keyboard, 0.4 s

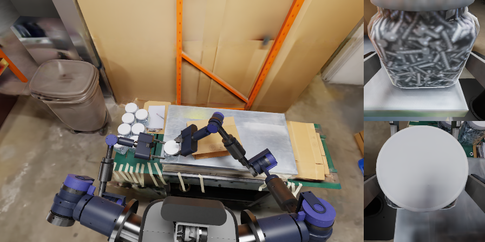R -16 1077 499, -58 81 4, 5 -2 100, 88. L -89 1137 504, 94 34 -8, -8 1 -100, 90. Camera 1360, 2 85 53, 100 -2 0

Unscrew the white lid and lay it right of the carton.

R> a1 f1 w4 k1 q10 x41 L> x41
